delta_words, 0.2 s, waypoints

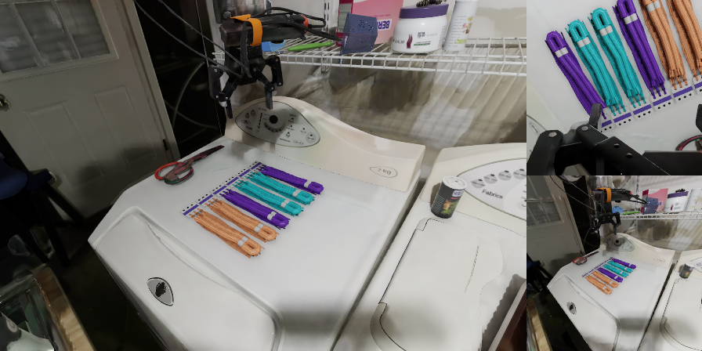R -45 204 536, 0 100 0, -91 -1 -41, 87. Camera 446, -5 57 82, 100 8 0

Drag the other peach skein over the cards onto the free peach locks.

done
